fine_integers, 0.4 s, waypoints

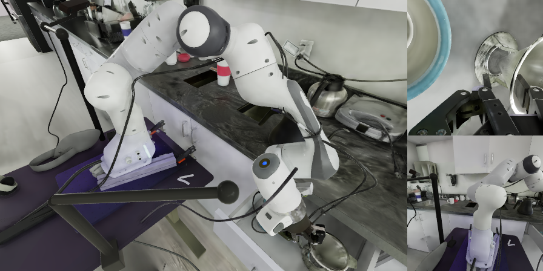R 203 -668 -96, 22 -50 -84, 38 -75 54, 33. Camera -181 -624 549, 50 56 -67, 74 -67 0
20349,-66819,-9556,25053,5876,1409,3290

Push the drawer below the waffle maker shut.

18628,-63300,-4040,25548,5963,-280,2808
